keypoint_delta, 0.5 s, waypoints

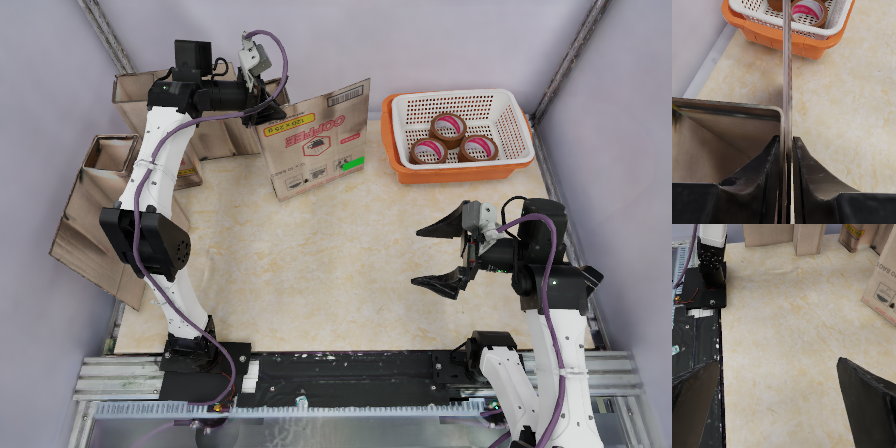R 131 655 302, -98 10 19, 19 -2 98, 87. L -136 632 632, 87 37 34, 36 0 -93, 8. Camera 961, -2 87 49, 100 3 0

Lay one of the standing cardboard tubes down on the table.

L500477494494502516498502500
